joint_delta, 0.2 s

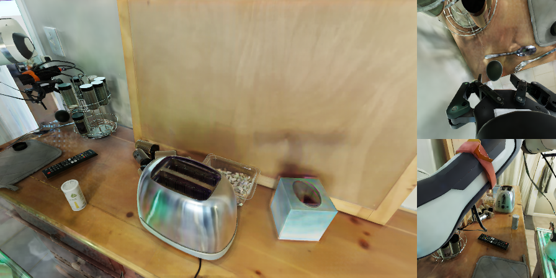R joints 27 31 18 -93 -19 123 -17, 539 443 92, 13 -6 -99, -93 33 -15, 80. Camera 81 -555 536, 74 34 -57, 45 -89 5

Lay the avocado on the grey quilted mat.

R503511501515503492499501
